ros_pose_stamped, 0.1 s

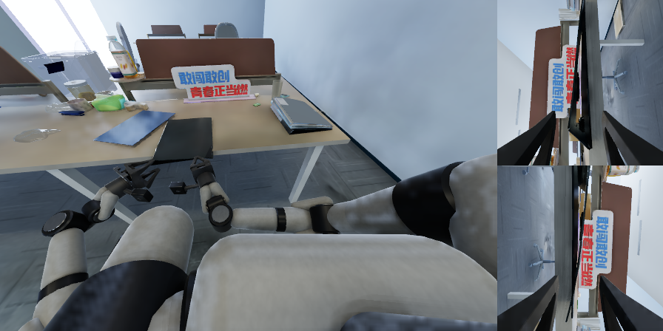R 443 252 9, 88 48 0, 0 1 100, 37. L 414 409 13, 84 -53 -2, -1 2 -100, 44. Base. Camera 64 62 383, 69 0 -72, 0 -100 0
right_pose: {position: {x: 0.4425, y: 0.2518, z: 0.0092}, orientation: {x: 0.359, y: 0.610, z: 0.605, w: 0.364}}
right_gripper: {position: 0.0372}
left_pose: {position: {x: 0.4142, y: 0.4092, z: 0.0126}, orientation: {x: -0.341, y: 0.626, z: -0.613, w: 0.341}}
left_gripper: {position: 0.0438}
base: {forward: 0.0000, left: 0.0000, turn_left: 0.000}

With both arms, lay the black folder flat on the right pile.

right_pose: {position: {x: 0.4558, y: 0.2524, z: 0.0074}, orientation: {x: 0.358, y: 0.612, z: 0.607, w: 0.359}}
right_gripper: {position: 0.0382}
left_pose: {position: {x: 0.4276, y: 0.4105, z: 0.0139}, orientation: {x: -0.346, y: 0.619, z: -0.614, w: 0.346}}
left_gripper: {position: 0.0451}
